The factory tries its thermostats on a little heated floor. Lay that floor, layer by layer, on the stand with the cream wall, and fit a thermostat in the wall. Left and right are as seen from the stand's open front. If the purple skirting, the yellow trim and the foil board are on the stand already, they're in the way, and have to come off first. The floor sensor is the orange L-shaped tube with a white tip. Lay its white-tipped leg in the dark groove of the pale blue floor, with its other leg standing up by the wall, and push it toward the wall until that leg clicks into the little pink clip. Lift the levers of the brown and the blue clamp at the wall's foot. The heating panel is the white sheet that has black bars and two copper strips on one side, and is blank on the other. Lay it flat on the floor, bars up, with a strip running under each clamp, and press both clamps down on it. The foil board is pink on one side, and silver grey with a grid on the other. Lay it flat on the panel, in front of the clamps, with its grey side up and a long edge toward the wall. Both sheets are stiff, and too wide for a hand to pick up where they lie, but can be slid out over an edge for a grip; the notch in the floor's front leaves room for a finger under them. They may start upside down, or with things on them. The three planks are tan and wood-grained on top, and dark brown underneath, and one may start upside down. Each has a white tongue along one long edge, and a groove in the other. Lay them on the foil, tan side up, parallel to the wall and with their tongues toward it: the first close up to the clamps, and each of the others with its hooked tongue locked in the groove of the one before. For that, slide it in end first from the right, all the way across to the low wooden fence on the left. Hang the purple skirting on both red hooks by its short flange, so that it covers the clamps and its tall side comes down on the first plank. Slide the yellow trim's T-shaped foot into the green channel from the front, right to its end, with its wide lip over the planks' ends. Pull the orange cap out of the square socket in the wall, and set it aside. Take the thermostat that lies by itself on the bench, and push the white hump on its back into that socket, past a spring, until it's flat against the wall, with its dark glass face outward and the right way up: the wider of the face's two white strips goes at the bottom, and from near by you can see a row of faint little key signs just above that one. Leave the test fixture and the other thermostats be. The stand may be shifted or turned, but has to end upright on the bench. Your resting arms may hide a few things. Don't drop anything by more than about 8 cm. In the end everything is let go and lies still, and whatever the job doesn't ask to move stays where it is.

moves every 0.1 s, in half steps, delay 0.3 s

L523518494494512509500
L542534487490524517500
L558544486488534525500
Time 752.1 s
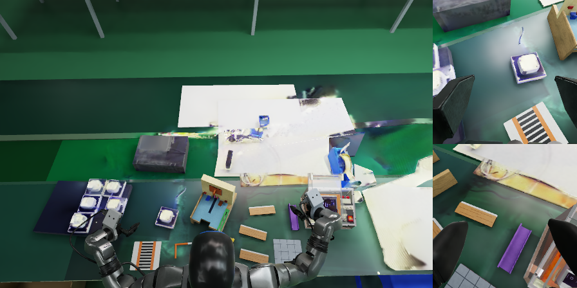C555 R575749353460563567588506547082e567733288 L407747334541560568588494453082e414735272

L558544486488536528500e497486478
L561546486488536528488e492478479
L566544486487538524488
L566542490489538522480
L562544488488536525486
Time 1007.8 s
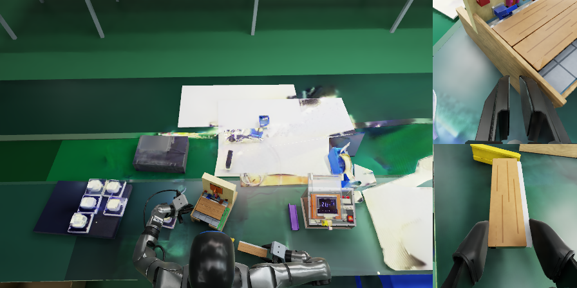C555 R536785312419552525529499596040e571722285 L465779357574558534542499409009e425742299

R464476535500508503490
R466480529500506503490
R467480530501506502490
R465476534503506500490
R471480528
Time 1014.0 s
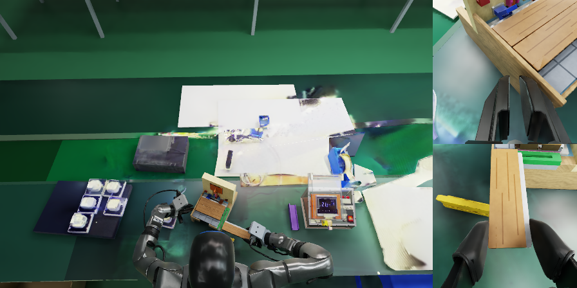C555 R520776327428561533540498592040e571712289 L465779357574558534542499409009e425742299

R491492504
R492494503
R497496502
hold
hold
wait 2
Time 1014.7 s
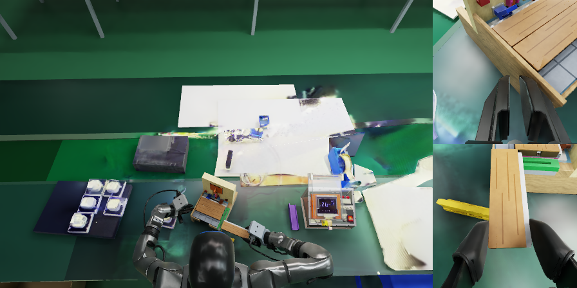C555 R519775328427560533540498592040e571712289 L465779357574558534542499409009e425742299

R494504502497500500490
R488506504494500499490
R487510502493502497490
R490508500493502497490
R491508501
R491508504
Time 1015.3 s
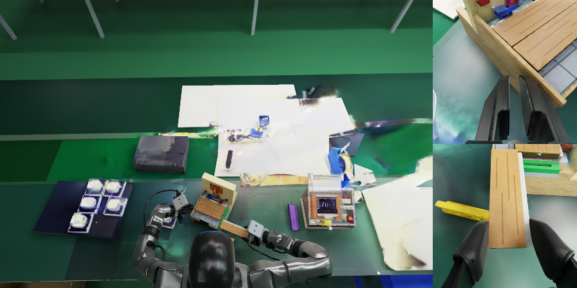C555 R517775328427560532539498592040e571713290 L465779357574558534542499409009e425742299

R490508502
R497504502
hold
hold
hold
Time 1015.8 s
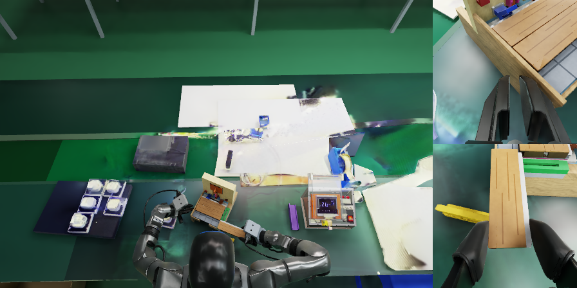C555 R515777329427561531539500592040e570714291 L465779357574558534542499409009e425742299

R502500503500504500490
R504500502
hold
hold
hold
hold
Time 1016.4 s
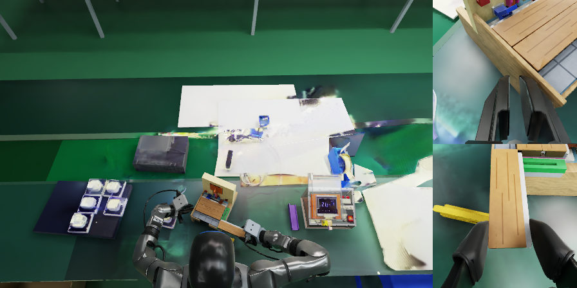C555 R515777329428562532540500592040e570715292 L465779357574558534542499409009e425742299

R498502501
R494502502
R491502504
R491500504
R489498505
R489500505
R487500506
R489500505
